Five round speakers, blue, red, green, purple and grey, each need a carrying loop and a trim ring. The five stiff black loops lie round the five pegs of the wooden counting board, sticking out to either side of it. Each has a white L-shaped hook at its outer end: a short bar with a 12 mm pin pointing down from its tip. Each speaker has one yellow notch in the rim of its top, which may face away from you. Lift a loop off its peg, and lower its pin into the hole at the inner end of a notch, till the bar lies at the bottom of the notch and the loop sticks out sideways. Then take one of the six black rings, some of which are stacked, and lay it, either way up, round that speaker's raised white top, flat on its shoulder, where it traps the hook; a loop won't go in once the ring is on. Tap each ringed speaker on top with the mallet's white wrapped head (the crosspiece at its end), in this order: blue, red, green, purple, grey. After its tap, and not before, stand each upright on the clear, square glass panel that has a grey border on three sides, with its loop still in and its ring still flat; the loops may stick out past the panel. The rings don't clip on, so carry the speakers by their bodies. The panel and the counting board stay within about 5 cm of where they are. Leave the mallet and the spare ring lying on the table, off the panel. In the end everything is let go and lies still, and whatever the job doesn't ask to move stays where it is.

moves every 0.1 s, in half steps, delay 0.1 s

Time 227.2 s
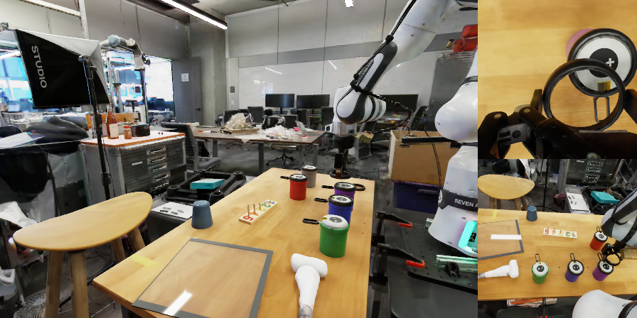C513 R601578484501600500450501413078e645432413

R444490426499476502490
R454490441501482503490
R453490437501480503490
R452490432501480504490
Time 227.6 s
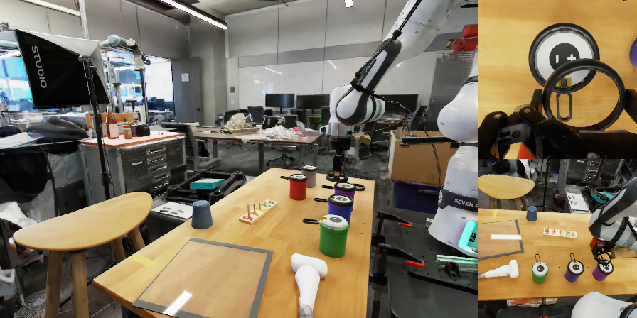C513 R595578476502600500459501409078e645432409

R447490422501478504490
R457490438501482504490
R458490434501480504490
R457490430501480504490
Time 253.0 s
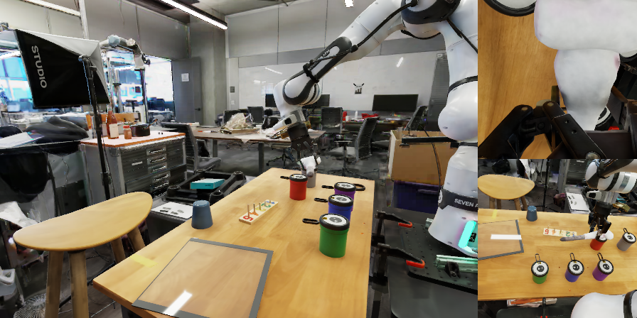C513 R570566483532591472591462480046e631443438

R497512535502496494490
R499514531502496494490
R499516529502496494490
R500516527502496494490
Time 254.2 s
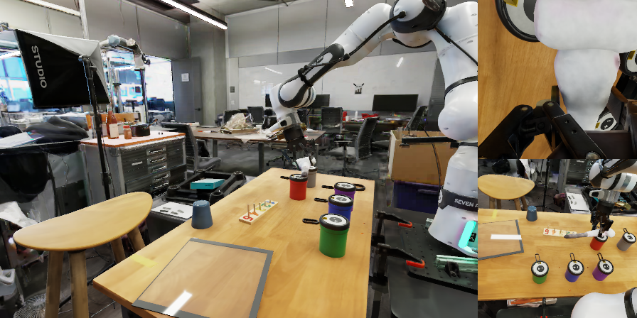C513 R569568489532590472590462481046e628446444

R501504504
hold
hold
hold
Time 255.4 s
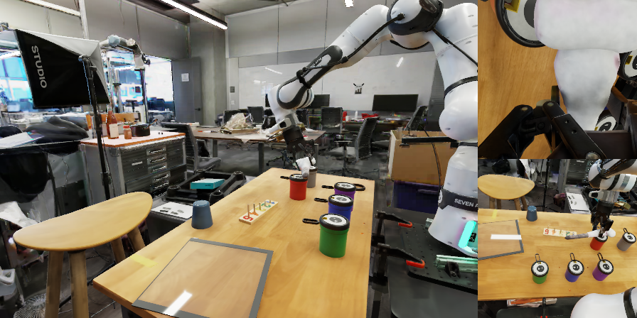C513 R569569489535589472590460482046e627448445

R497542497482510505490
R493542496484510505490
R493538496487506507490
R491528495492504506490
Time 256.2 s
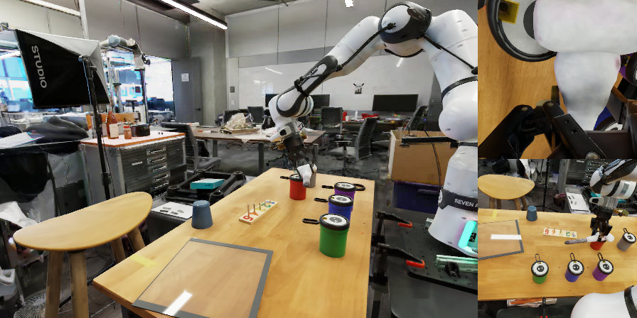C513 R570576490534587466589458481047e626451450

R488426484496502507490
R492430451496502507490
R496442421496500507490
R501462398496500505490
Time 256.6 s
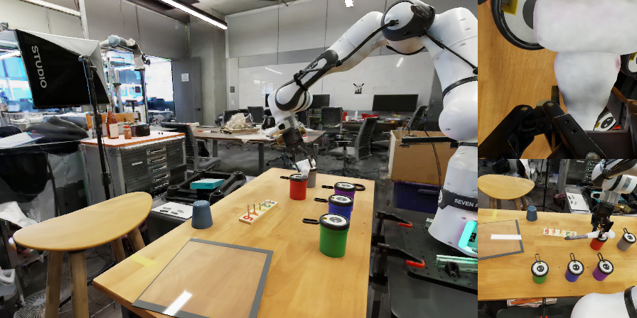C513 R568569488533588465589459481047e627449447

R511480411
R516490409
R516494404
R512498395503506505490
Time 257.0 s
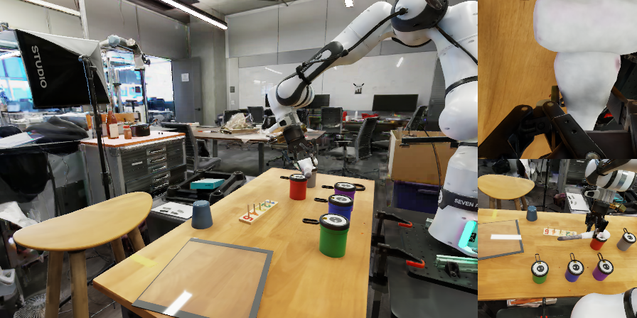C513 R568566476534586463589458484047e628445441

R509498411505504506490
R510496409505504506490
R509496406505506506490
R509498398505506506490
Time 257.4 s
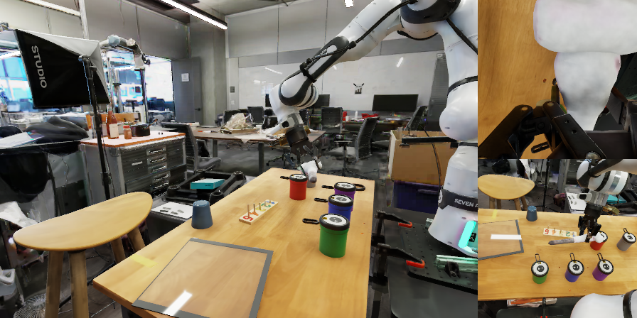C513 R568566461534586462589458485046e630441434

R510498415507506504490
R513500414507506504490
R512498409507506504490
R512500401506506506490
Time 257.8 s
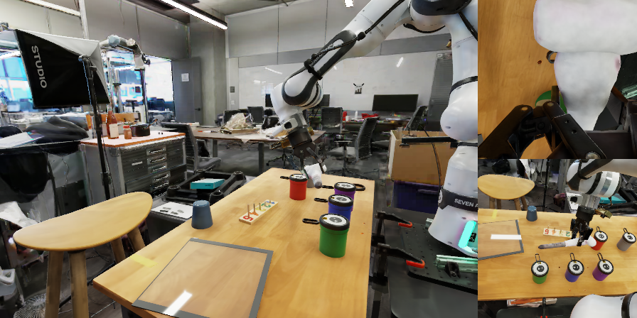C513 R568566450534586462589457485046e631439428

R511500420506506506490
R513500418507506504490
R514500416507506504490
R513500406507506504490
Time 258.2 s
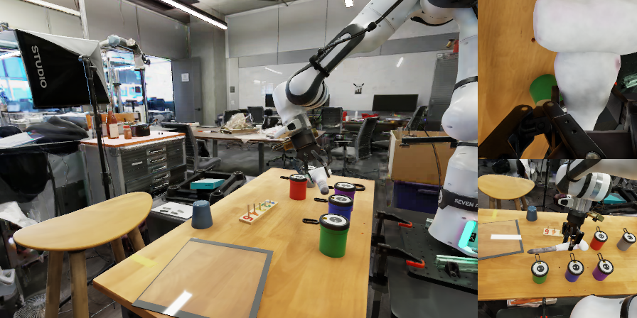C513 R569566438534586462589458485046e632436422

R511502424507506504490
R512502422509506505490
R511502420509508505490
R512502409506508506490
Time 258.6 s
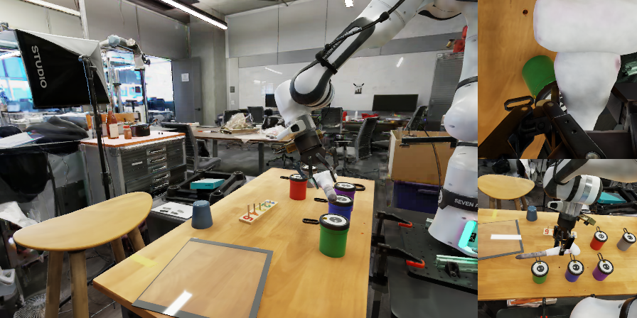C513 R569566423534586462589457485046e634435414

R512502428507506504490
R515504427509506505490
R513504425509508505490
R513504414509508505490
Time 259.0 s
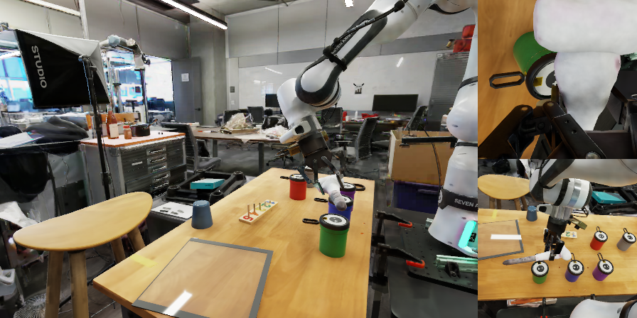C513 R569565411535586461589457485046e636434408

R511504432509506505490
R510506434509506505490
R510506440509508505490
R509508444506508506490
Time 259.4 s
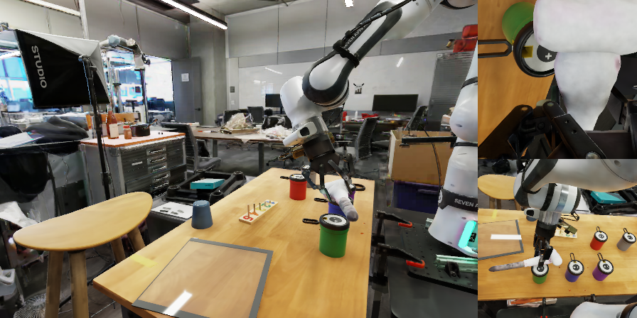C513 R570565401535586462589457486046e638433404

R509508451506508506490
R508508463509508505490
R507510473509508505490
R507514479509508505490
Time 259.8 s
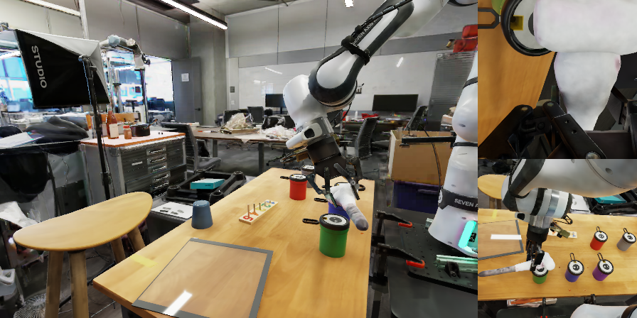C513 R570565392535586462589458486046e639433401

R505516483507508504490
R507518485507508504490
R504518487506508506490
R504518487505508506490
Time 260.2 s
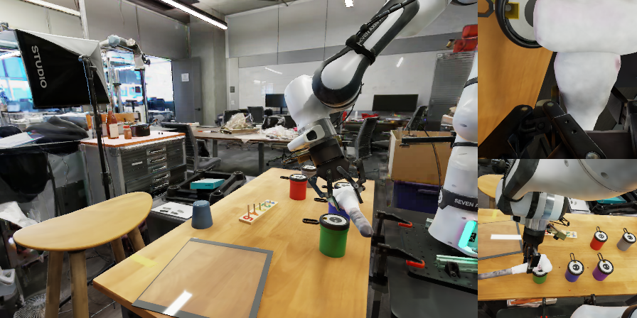C513 R570566390535586463590458486046e639433400

R505518485505508504490
R503514490505508504490
R502514494505508504490
R501512498505510504490
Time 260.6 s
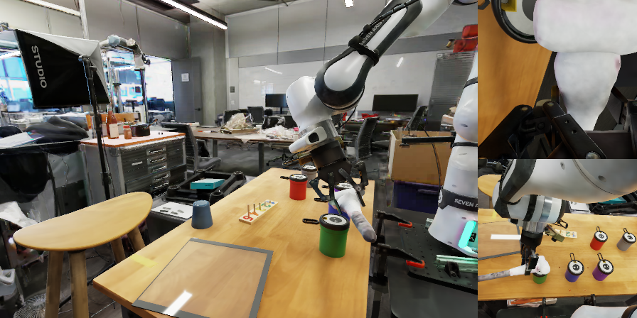C513 R571567388535586463590458485047e639433400

R502512501505510504490
R502512501505508504490
R502512501505508504490
R504508501503506503490
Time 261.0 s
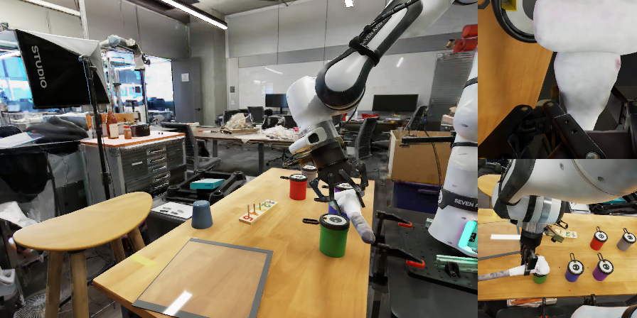C513 R570568388533587463590459483047e639433400

R503504503503504503490
R503500505
R502498507
R501496504
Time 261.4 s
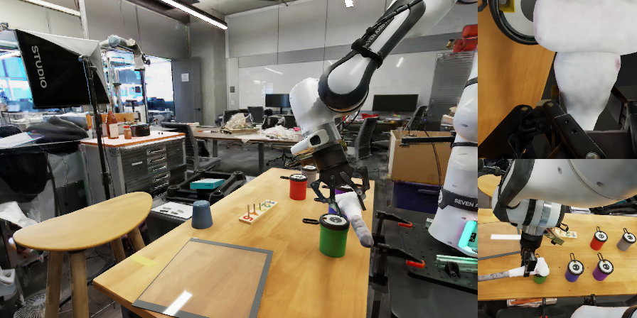C513 R571569388532588463590460481047e640433399

R501498504
hold
hold
hold
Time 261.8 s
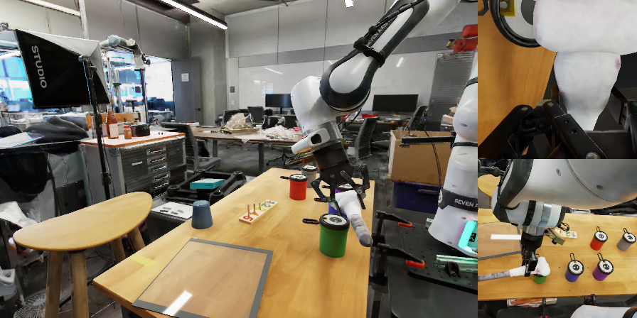C513 R571569388531588464590460481047e641433398

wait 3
R499512497494500500490
R499524497491502501490
R499536497487504500490
R497544497487506502490
R495544496489504501490
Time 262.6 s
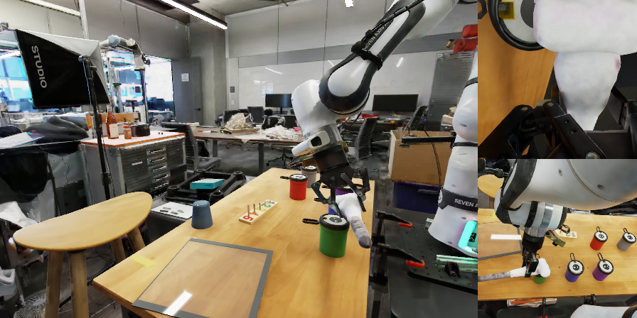C513 R571572388530587461590460480047e638433401

R495542496491502501490
R495532496494500500490
R494526498
R496506501
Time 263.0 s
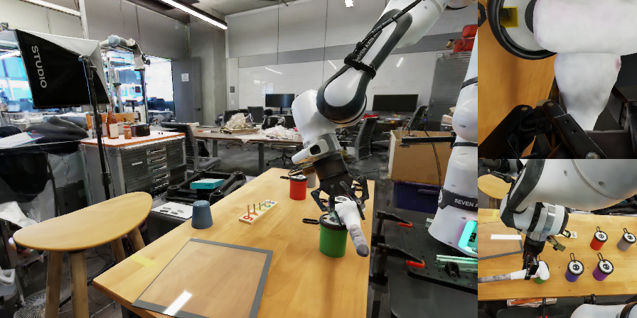C513 R571576388529586458589459480047e636434404

R495490503
R494462505
R496436507
R511432533
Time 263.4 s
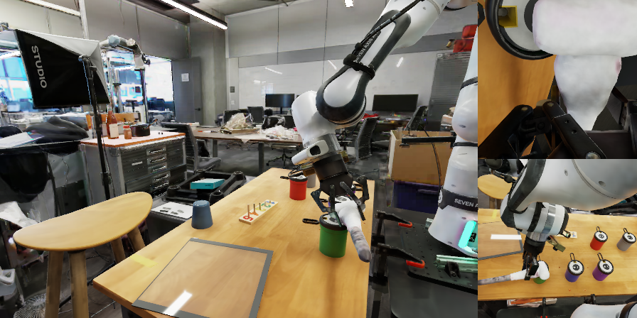C513 R571573388530585457589459480047e638433402

R524438558
R531454568
R540470578
R549484583
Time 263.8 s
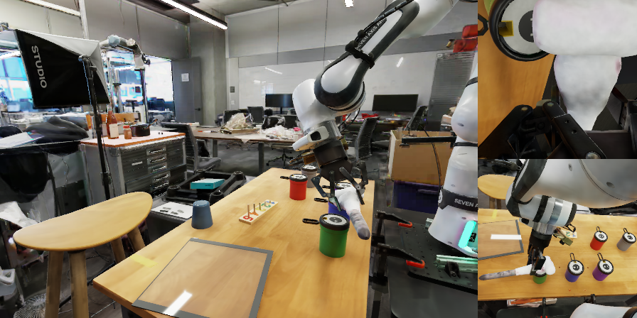C513 R573567396528586457590460480047e642433398

R556492589
R561494593
R560494595
R559494592
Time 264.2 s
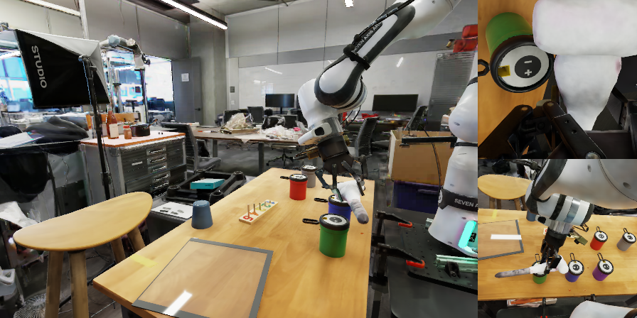C513 R581567410528586457590461479047e645432397

R559492592
R559492592
R560492590
R560492590
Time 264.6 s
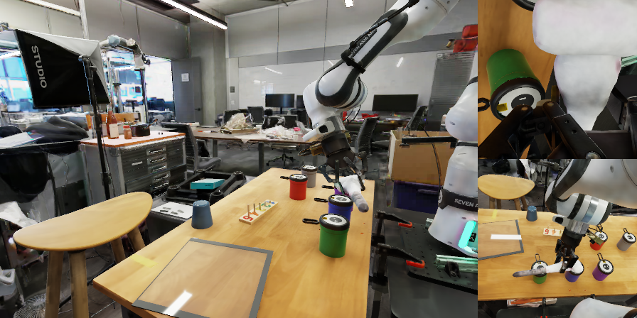C513 R588567424527586457590461479047e645432399

R560494590
R558494590
R558494590
R556496589497496497490
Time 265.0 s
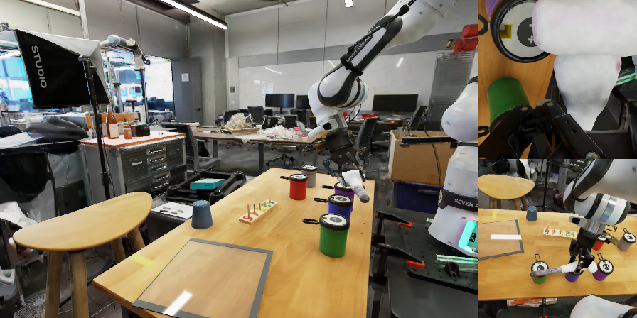C513 R594566435527587459590462478047e645432401

R554496588495496496490
R547496584495496496490
R538498577495496496490
R531498567495496496490
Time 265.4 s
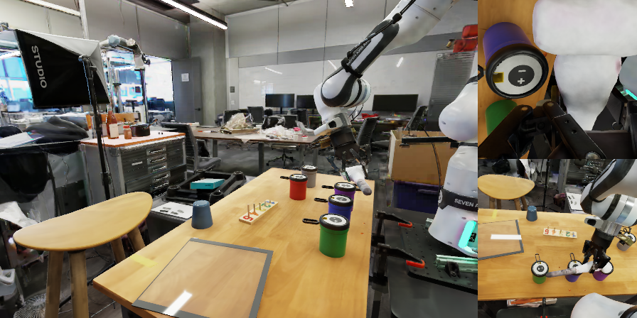C513 R602566448526587459590462478047e646432405

R526498557495494496490
R522498545495494494490
R520502538495494494490
R517506533495496494490
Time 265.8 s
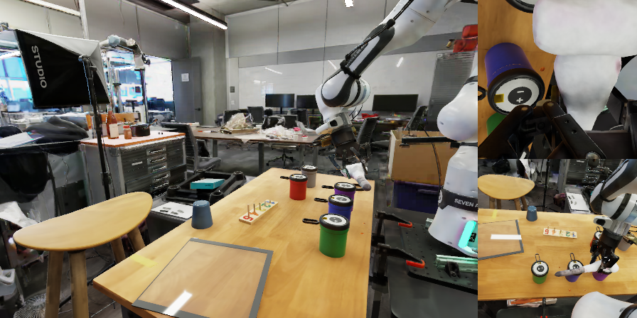C513 R604566453527587459590462478046e645432408

R516508530495496496490
R516510528495496496490
R516512530495496496490
R516512530495496496490
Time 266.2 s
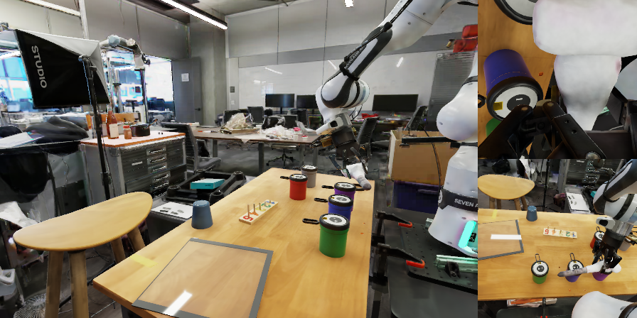C513 R606567455527587458590462478046e645432410

R514512530497496497490
R511510526497496497490
R508508521499494497490
R507506519499494497490
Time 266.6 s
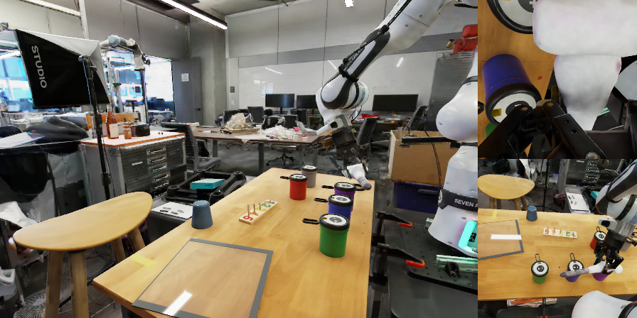C513 R607568457527586457590461479046e644432412

R505506518499494497490
R505506518
R505506516
R504506514
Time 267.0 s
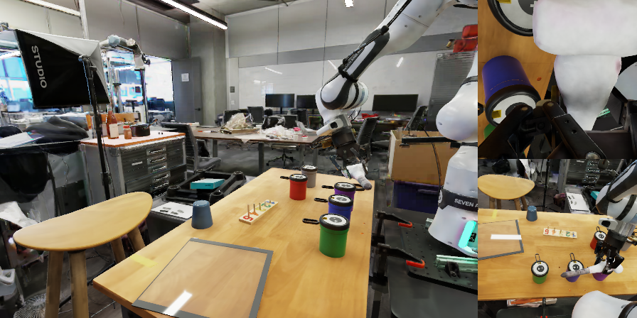C513 R607568458528586458590461480046e644433413

R501504509
hold
hold
R499498496
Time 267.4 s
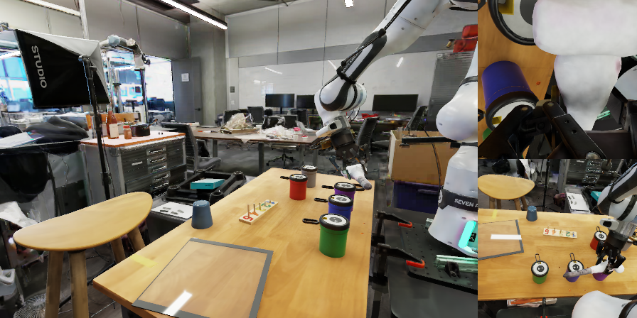C513 R607569459529586457590460481046e643433415

R499496496
R501496496
R503496497
R503496497
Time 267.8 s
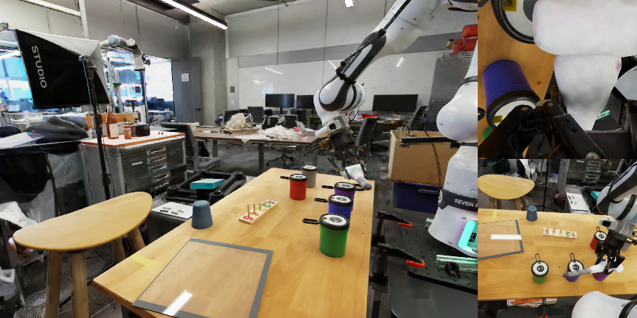C513 R607569459529586457590460481046e643433416

R503496497
R503496497
R503496497
R503508497498504499490
R501520498494506500490
R501532498489508501490
R499544496487508502490
R496548499489506503490
R491548501492506504490
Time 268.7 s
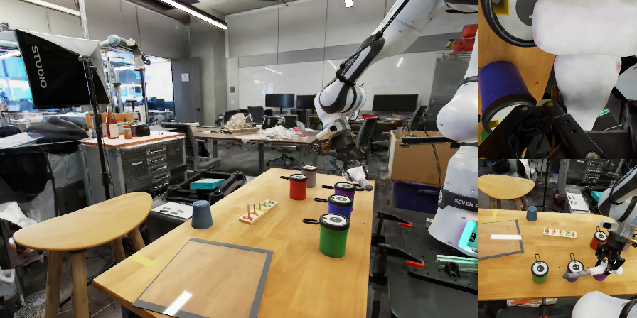C513 R609572458529583453589458481046e642434419

R486542506497504503490
R485534508
R487512508
R489496509
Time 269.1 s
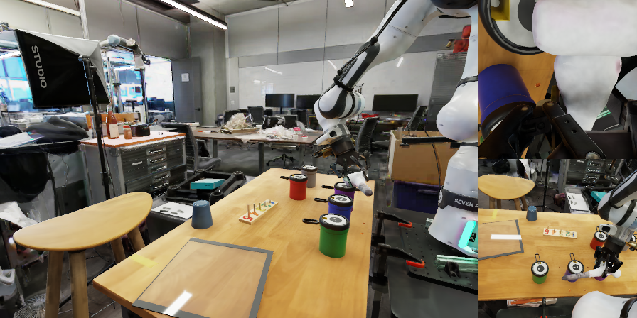C513 R609575458529583452589458481047e641434422

R488468511
R490442512
R487440536
R481450561
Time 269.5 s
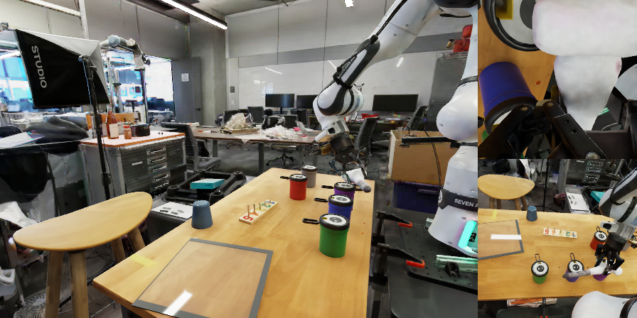C513 R608570460529583452589458481047e642434421

R478468575
R479488588
R478502596493500502490
R474512601491500501490
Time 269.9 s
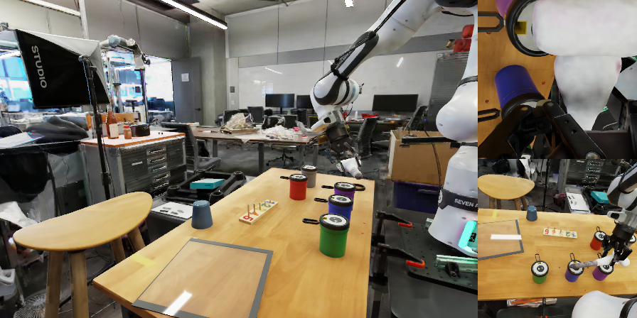C513 R605563473527585454589460479047e642435425

R478518575491500501490
R478520577491500501490
R476518583494498500490
R472516594494498500490
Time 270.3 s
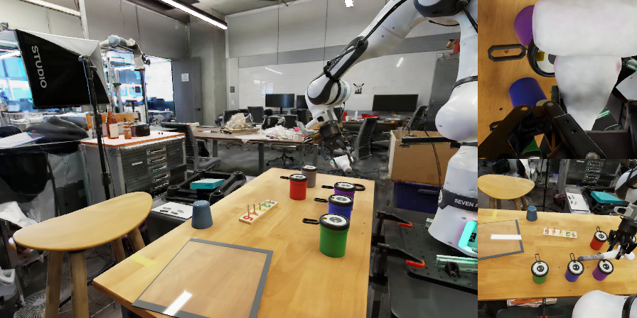C513 R603564482527584453589459479046e640438433

R476514574
R475516578493500502490
R476518583493500502490
R472518594
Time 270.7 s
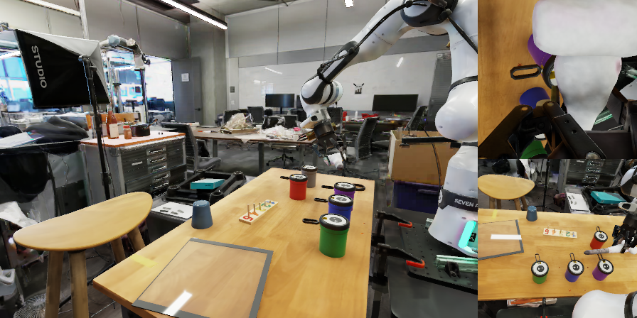C513 R600563493528584453589459479046e638442441

R476518574
R475522578495500503490
R475522585495498503490
R472520596495498503490
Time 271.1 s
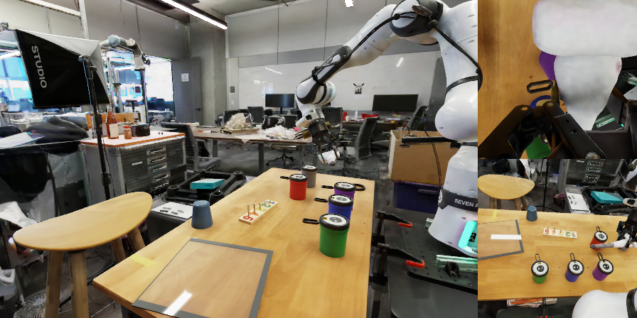C513 R597563506528584453589459479046e635448450

R476520576493498502490
R476524574493500502490
R476526568493500502490
R476526568495498503490
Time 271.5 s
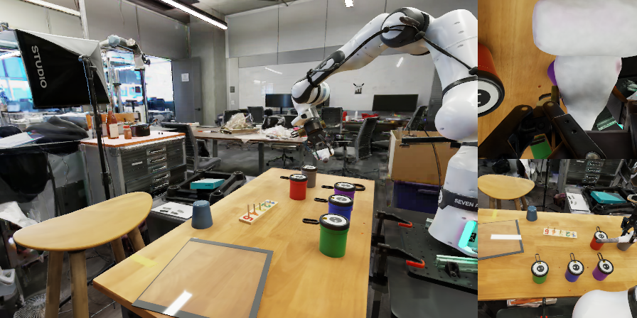C513 R595563516528584453589459479046e633454456

R478524562495498503490
R479524552495498503490
R482528543495498503490
R485532535495498503490
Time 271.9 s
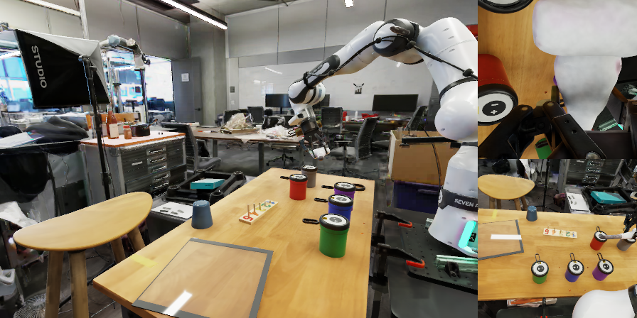C513 R593563522527584453589459478046e632458461

R487534529495498503490
R487534527
R488534525
R488534525
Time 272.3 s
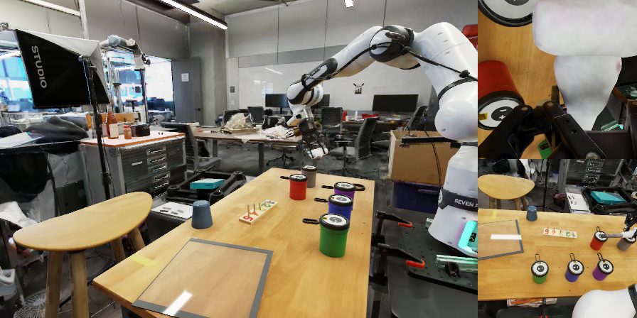C513 R592564526527584452589459478046e631462464

R489534522
R491530516
R492528512
R495526509
